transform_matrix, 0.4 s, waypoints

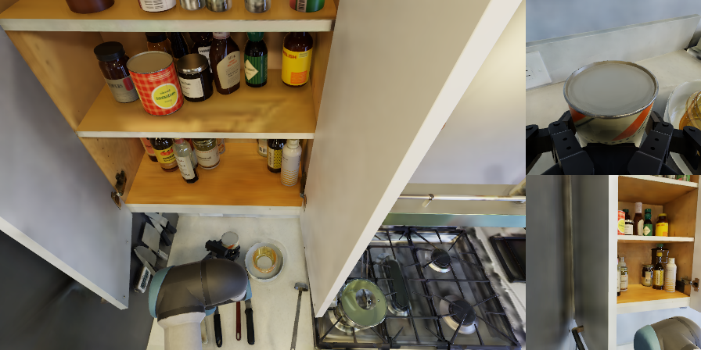R 729 36 101, 69 -49 -53, -58 -81 0, 69. Camera 143 -26 1305, 62 -10 -78, -16 -99 -1
matrix: 0.428 -0.580 0.693 0.729 -0.306 -0.815 -0.492 0.036 0.850 -0.002 -0.526 0.101; gripper: 0.069

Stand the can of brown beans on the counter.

matrix: 0.429 -0.577 0.695 0.729 -0.299 -0.817 -0.493 0.036 0.852 0.003 -0.523 0.072; gripper: 0.029
